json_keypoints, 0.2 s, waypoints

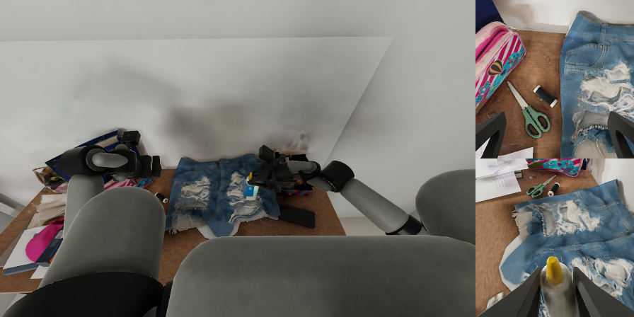R 408 14 214, 13 86 -49, 99 -16 -3, 27. L 433 375 236, 58 8 -81, 13 -99 -1, 89. Base. Camera 62 60 674, 69 0 -72, 0 -100 -1
{"right": {"points": [392.2, -89.9, 273.0, 384.6, 17.4, 214.9, 431.2, 9.7, 213.7]}, "left": {"points": [363.3, 364.9, 333.4, 440.1, 320.6, 235.9, 426.3, 428.5, 236.7]}, "base": [0.0, 0.0, 0.000]}

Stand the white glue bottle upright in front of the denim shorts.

{"right": {"points": [370.2, -92.8, 260.0, 367.6, 12.0, 200.6, 387.5, 10.3, 200.1]}, "left": {"points": [363.0, 365.0, 333.3, 439.9, 320.8, 235.8, 426.1, 428.8, 236.8]}}
